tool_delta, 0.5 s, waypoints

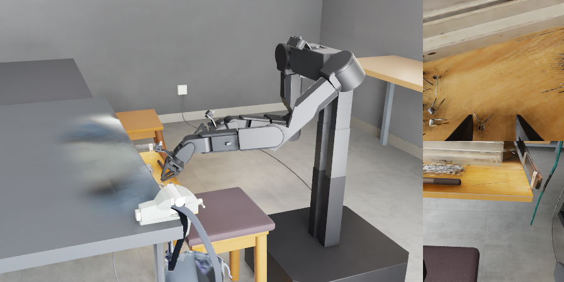R -59 729 2018, -88 35 -33, -36 -2 93, 99. L -188 773 1708, -62 79 -3, -6 -1 100, 33. Camera 787, 0 34 94, 100 0 0

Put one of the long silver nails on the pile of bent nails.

L499495500502500501499
